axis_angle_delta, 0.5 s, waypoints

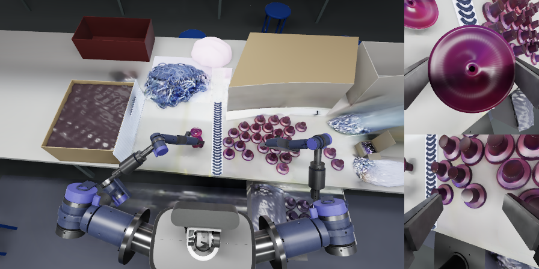R 497 -338 168, 36 43 -83, 5 -89 -45, 63. L 517 62 126, 32 -63 -71, -27 -77 57, 77. Camera -103 4 1314, 50 2 -87, 6 -100 1

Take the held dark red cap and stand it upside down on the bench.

right position: -0.6 -7.5 -7.5; rotation: -1.00 -0.04 0.02 26.7; gripper: 6.3
left position: 0.3 1.2 -5.0; rotation: 0.95 -0.22 -0.20 32.2; gripper: 7.2
